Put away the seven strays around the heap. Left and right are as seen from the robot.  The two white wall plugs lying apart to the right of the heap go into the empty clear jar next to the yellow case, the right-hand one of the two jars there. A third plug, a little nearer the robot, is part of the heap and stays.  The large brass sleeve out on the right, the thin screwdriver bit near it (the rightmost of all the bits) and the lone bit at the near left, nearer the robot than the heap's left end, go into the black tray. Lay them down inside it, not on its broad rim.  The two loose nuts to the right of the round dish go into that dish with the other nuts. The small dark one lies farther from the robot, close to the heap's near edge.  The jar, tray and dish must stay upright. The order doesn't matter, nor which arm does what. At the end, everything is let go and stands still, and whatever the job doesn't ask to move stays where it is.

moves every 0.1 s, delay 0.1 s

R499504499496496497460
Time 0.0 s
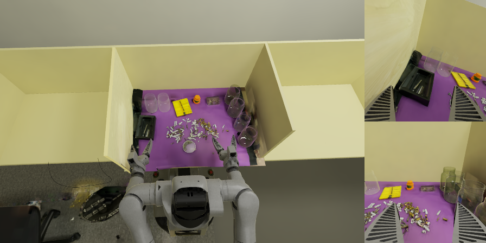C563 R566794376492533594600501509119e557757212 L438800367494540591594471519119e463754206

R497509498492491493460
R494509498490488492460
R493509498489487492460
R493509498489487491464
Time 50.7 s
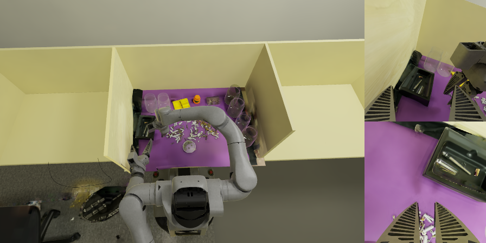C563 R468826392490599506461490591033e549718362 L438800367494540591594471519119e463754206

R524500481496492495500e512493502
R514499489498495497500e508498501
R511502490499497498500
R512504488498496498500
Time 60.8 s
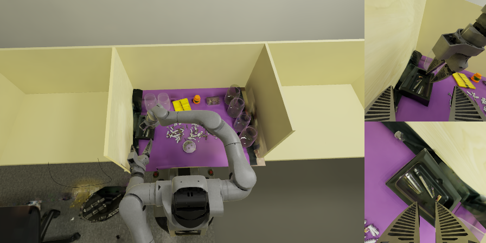C563 R447822409476594523433467567033e545729360 L438800367494540591594471519119e463754206

R538502499498499498500
R537502499498499498500
R537502499498499498500
R537502498498498498500
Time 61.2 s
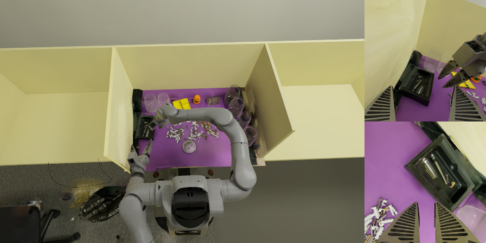C563 R461822409478595520432470567033e558727363 L438800367494540591594471519119e463754206

R537502497498498497500
R537502498498498497500
R536501498498498498500e529499497
R536501498498498498500e530501496
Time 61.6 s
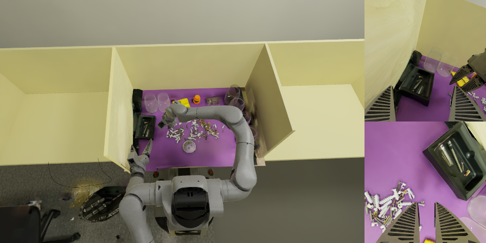C563 R476823408482597517429475566033e569725363 L438800367494540591594471519119e463754206

R535503497
R535503496498498498500
R537502497498498498500
R535501498498498498500
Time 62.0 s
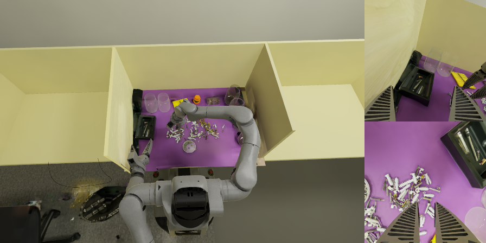C563 R492824408484598514427479564033e582724362 L438800367494540591594471519119e463754206

R536502498498499498500
R536501498498498498500
R537502497498498498500
R536501497498498498500
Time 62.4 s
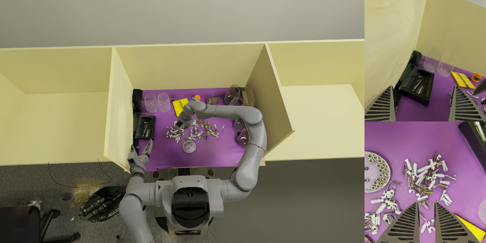C563 R507824408487598511425482563033e592722359 L438800367494540591594471519119e463754206

R536501497498498498500
R535501497498498498500
R536502497498498498500
R536502497498498498500
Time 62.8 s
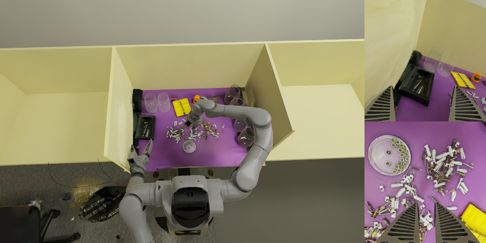C563 R519825407489599509423486562033e599720355 L438800367494540591594471519119e463754206

R536501496498499498500
R535501496498499498500
R535501496498498498500
R535501497498498498500
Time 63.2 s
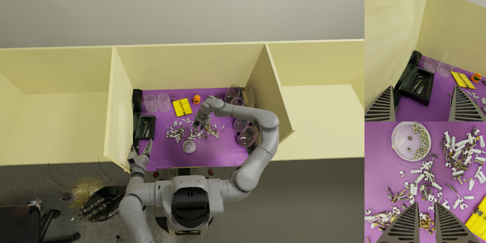C563 R534825406492599506421490561033e607719351 L438800367494540591594471519119e463754206

R536501498498498498500
R537502497498498498500e512492489
R537502497498499498500e511491489
R533498501499499498500
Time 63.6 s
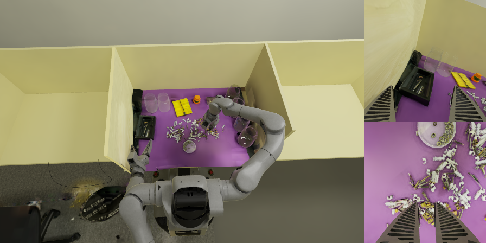C563 R549827405496600503419495559033e612718346 L438800367494540591594471519119e463754206

R533499500499498498500
R536501497498498498500
R535501496498499499500
R522501498
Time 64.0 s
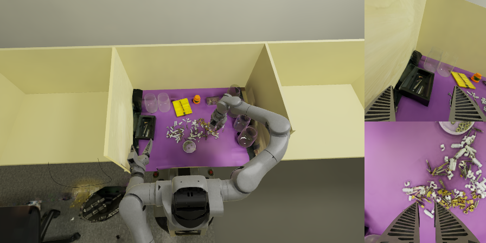C563 R562826406498600501418498557033e616717342 L438800367494540591594471519119e463754206

R518504498499499499500e502494497
R520506497e502493498
R516502501499499500500
R512501501
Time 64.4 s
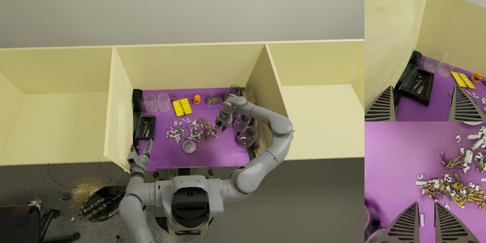C563 R571828405500600500418500557033e618716340 L438800367494540591594471519119e463754206

R510505499
R508508498
R507508497
R506507497e500495500
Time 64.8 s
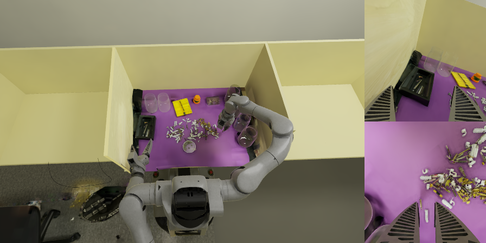C563 R575829406500600500418500557033e619716340 L438800367494540591594471519119e463754206

R505506498e499494501
R501501502
R501503500
R503505498
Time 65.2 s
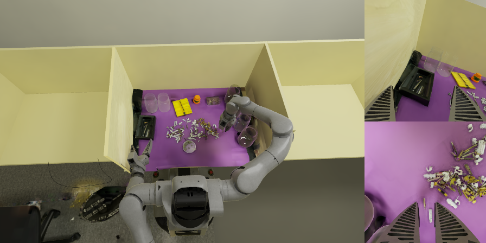C563 R577831406500600500418501557033e619715339 L438800367494540591594471519119e463754206

R502504497
R501503497
R500502498
R500502498
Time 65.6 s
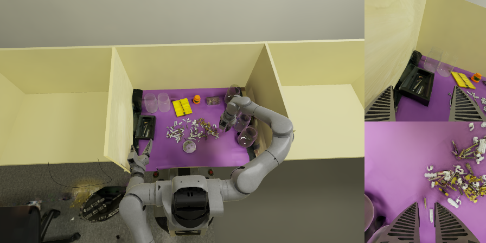C563 R577832406500600499418500557033e619715339 L438800367494540591594471519119e463754206

R500502498
R500502499
hold
hold
hold
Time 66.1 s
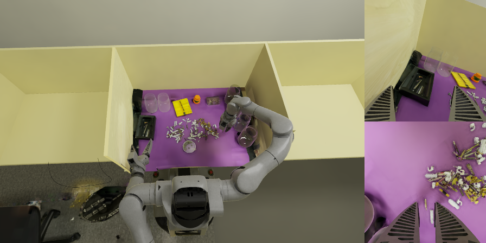C563 R577832405500600499418500557033e619715339 L438800367494540591594471519119e463754206

hold
R501504500500498499481
R501507500500497499481
R500507499500497500493
R500505499
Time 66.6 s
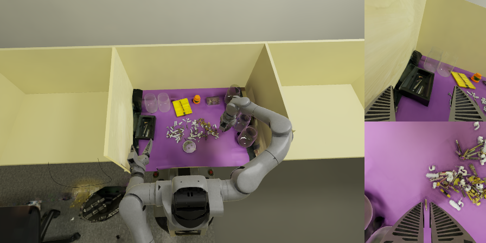C563 R578834405501600499416501554013e619716340 L438800367494540591594471519119e463754206

R500505500
R500506500
R500504500
R501503500
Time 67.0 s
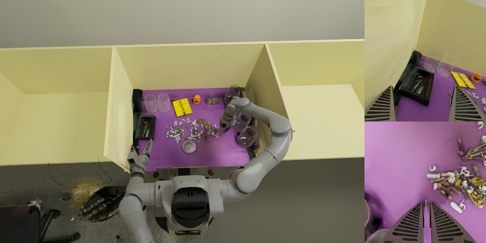C563 R578836405500600499415501553014e618717340 L438800367494540591594471519119e463754206

R501503500
R500502500500500500496
R500501500
hold
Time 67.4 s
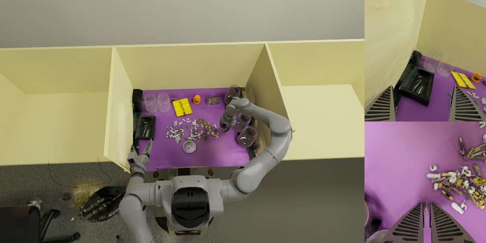C563 R578837405500600499415501553012e618717340 L438800367494540591594471519119e463754206

hold
hold
hold
R500501500500500500489
R500501500500500500489
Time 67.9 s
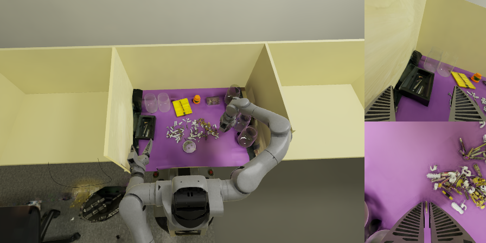C563 R578837405500600499415501553007e618717340 L438800367494540591594471519119e463754206

hold
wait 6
R499487500
R497473500
R484471502
